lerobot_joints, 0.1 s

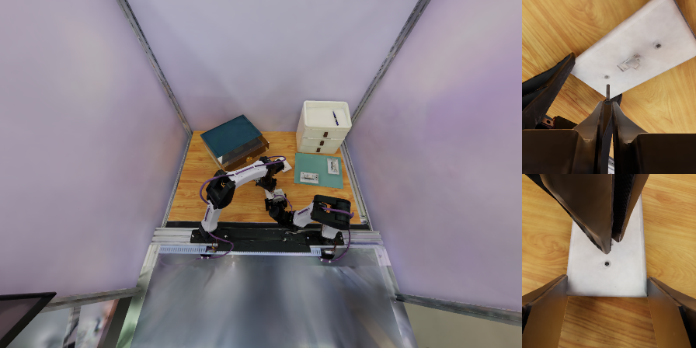R joints 73 99 23 43 53 27, 214 -37 28, 91 26 -33, 28 -96 1, 70. L joints -50 118 97 -69 -1 -112, 241 -24 74, 0 2 -100, 89 -46 -1, 5. Camera -158 25 954, 50 1 -86, 2 -100 0
{"right_j1.pos": 73.2, "right_j2.pos": 98.8, "right_j3.pos": 22.7, "right_j4.pos": 43.1, "right_j5.pos": 52.9, "right_j6.pos": 26.8, "right_grip.pos": 81, "left_j1.pos": -49.6, "left_j2.pos": 118.4, "left_j3.pos": 97.4, "left_j4.pos": -69.5, "left_j5.pos": -0.7, "left_j6.pos": -112.1, "left_grip.pos": 6}

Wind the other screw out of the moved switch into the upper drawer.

{"right_j1.pos": 73.2, "right_j2.pos": 98.9, "right_j3.pos": 22.7, "right_j4.pos": 43.1, "right_j5.pos": 52.9, "right_j6.pos": 26.8, "right_grip.pos": 66, "left_j1.pos": -49.7, "left_j2.pos": 118.3, "left_j3.pos": 98.6, "left_j4.pos": -70.5, "left_j5.pos": -0.8, "left_j6.pos": -109.7, "left_grip.pos": 0}
